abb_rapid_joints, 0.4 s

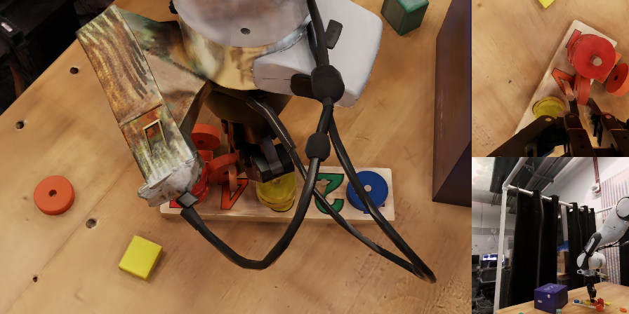R joints -1 19 -7 -118 2 137 -75, 590 -80 48, 1 0 -100, -91 42 -1, 10. Camera 768 -289 581, -30 34 -89, 75 67 0
MoveAbsJ [-1.5,19.5,-6.6,-117.6,2.2,137.4,-74.8], vmax, fine, tool0;
g_MoveTo 9.9;

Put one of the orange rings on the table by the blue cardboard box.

MoveAbsJ [-1.3,18.9,-6.5,-117.2,2.5,136.1,-74.5], vmax, fine, tool0;
g_MoveTo 0.2;
